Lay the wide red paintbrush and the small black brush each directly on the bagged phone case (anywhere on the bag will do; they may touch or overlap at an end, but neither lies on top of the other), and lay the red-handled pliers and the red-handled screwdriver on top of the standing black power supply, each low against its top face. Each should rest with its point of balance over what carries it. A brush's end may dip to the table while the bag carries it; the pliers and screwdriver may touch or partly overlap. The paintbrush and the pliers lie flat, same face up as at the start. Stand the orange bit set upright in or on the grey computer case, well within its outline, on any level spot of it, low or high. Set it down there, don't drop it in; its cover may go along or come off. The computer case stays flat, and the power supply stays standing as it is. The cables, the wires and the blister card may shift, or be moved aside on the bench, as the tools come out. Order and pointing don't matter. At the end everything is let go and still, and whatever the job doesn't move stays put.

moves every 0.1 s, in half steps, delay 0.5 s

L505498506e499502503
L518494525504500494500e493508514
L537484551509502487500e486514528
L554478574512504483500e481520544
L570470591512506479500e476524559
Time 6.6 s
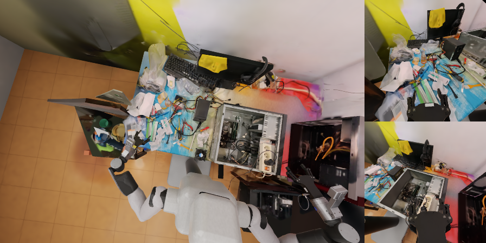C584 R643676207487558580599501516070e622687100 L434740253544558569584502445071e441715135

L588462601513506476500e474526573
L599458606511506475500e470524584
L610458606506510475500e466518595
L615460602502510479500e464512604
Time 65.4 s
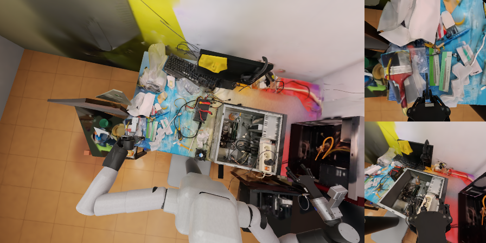C584 R643676207487558580599501516070e622687100 L415766243502600507600499492012e400655174

hold
hold
L500512500
L498522501500498500490
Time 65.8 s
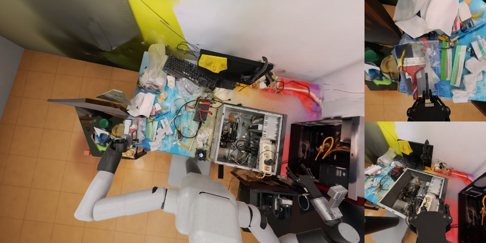C584 R643676207487558580599501516070e622687100 L408766240500600506600500494012e400653171

L501528497
L501528497
L501524497
L498520496
L498512496497500499514
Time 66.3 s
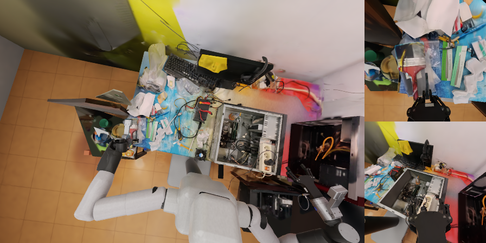C584 R643676207487558580599501516070e622687100 L408767241500600506600500495012e400653172

L501506497497500499513
L501502497498500501511
hold
hold
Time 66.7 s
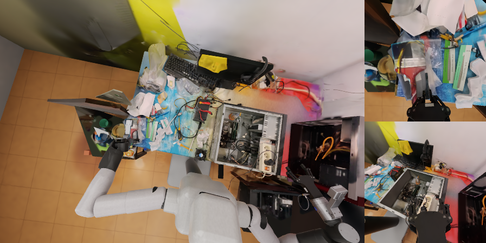C584 R643676207487558580599501516070e622687100 L408772241500600506600500495012e400655174

hold
hold
L502480499
L500458500
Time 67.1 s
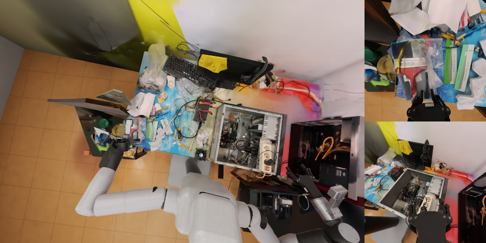C584 R643676207487558580599501516070e622687100 L408772240500600505600500496024e400655175

L498432505
L499420507
L498426510e507470473
L497438508e507468481
L496468500
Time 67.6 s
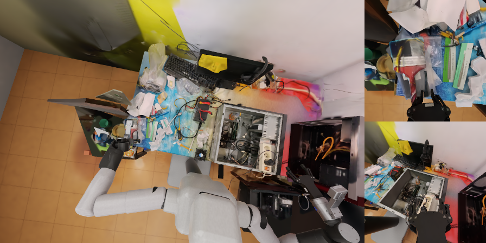C584 R643676207487558580599501516070e622687100 L408769239500600504600500495024e400654173

L497490499
hold
hold
hold
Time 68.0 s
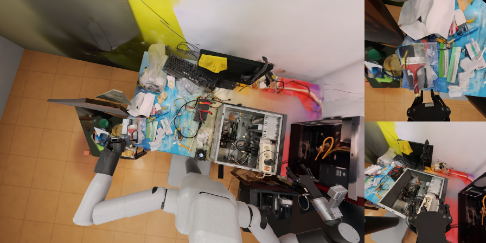C584 R643676207487558580599501516070e622687100 L408755240500600505600500495024e401650168

hold
hold
hold
hold
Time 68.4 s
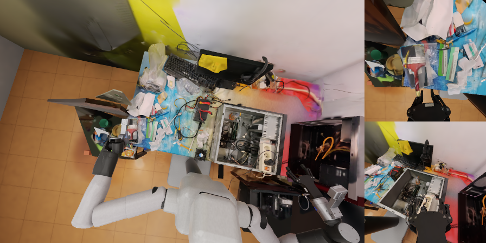C584 R643676207487558580599501516070e622687100 L408754240500600505600500495024e401649167

hold
hold
hold
hold
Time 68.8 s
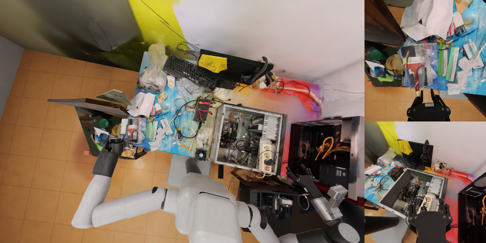C584 R643676207487558580599501516070e622687100 L408754240500600505600500495024e401649167

hold
hold
hold
hold
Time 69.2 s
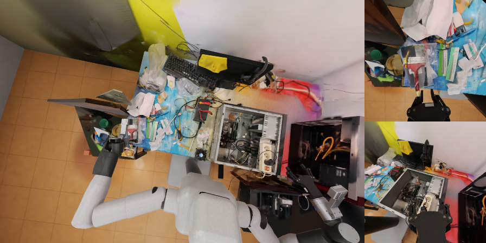C584 R643676207487558580599501516070e622687100 L408754240500600505600500495024e401649167

done
